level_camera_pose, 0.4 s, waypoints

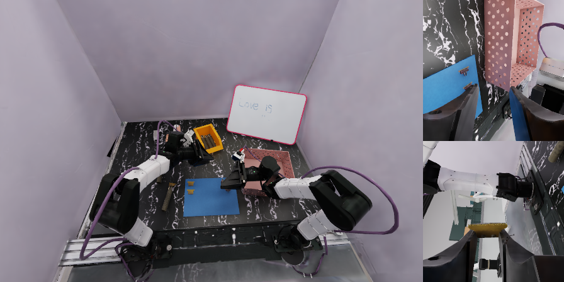R 58 640 314, -100 1 -5, 1 99 15, 25. L -7 673 458, 76 49 43, 56 -83 -4, 35. Camera 826, 1 76 64, 100 -1 0
R514660328400501495501599515025 L498668365576549543556417496035

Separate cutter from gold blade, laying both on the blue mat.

R514660328400501495501599515000 L501661346597516519519403484035
